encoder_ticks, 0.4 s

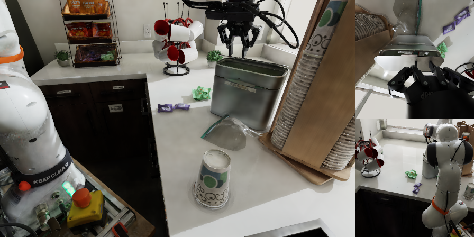R joints -7 4 -24 -106 12 126 -33, 580 -302 258, 31 -3 -95, 6 100 -1, 45. Camera -64 -502 407, 68 48 -55, 58 -81 0
1971,2094,1776,842,2184,3483,1672,45

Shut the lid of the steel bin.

1969,2128,1773,862,2181,3463,1689,45
